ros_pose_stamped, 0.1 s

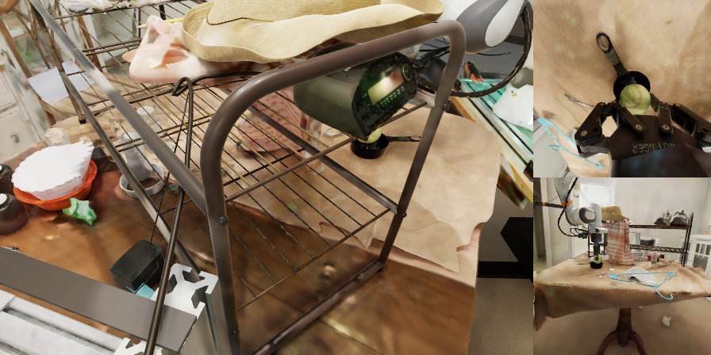R 462 197 68, 6 -5 -100, 44 90 -1, 63. Camera 661 892 496, 4 -76 -64, -100 -6 0
pose: {position: {x: 0.4625, y: 0.1968, z: 0.0678}, orientation: {x: 0.226, y: 0.973, z: -0.015, w: 0.035}}
gripper: {position: 0.0628}

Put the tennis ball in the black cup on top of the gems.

pose: {position: {x: 0.4552, y: 0.1939, z: 0.0646}, orientation: {x: 0.221, y: 0.975, z: -0.008, w: 0.034}}
gripper: {position: 0.0236}
